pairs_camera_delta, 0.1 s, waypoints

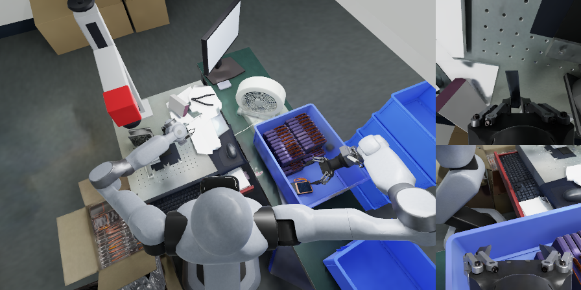R 407 141 1079, -65 44 63, -14 -87 46, 85. L -292 -117 1352, -34 -18 92, -79 58 -18, 17. Camera 1214, -1 -46 -89

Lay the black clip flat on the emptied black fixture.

R: position x=-1 y=-1 z=-1 rotation rx=+0.0 ry=-0.2 rz=-0.1 grip=+1 | L: position x=+1 y=+63 z=-26 rotation rx=-7.7 ry=+4.0 rz=+2.3 grip=-16
